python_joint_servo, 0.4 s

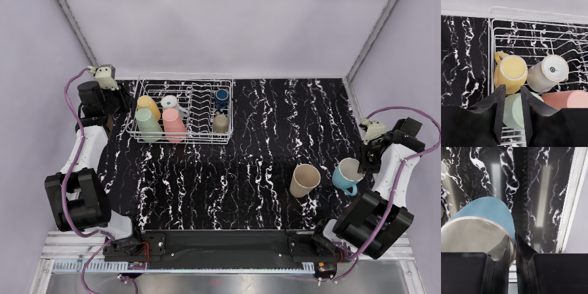R joints -37 75 62 -59 -13 -37, 214 -443 142, 39 -2 -92, 3 -100 3, 6. L joints 11 85 62 0 19 -4, 450 342 221, 92 -14 -37, -7 -98 19, 21. Camera -174 12 952, 50 1 -86, 0 -100 -1
right.servo_j([-0.643, 1.301, 1.083, -1.028, -0.221, -0.643])
right.gripper.move(0.006)
left.servo_j([0.199, 1.490, 1.089, -0.005, 0.329, -0.063])
left.gripper.move(0.021)

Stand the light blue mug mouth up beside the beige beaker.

right.servo_j([-0.617, 1.256, 0.960, -0.925, -0.240, -0.600])
right.gripper.move(0.000)
left.servo_j([0.210, 1.540, 1.041, 0.012, 0.271, 0.016])
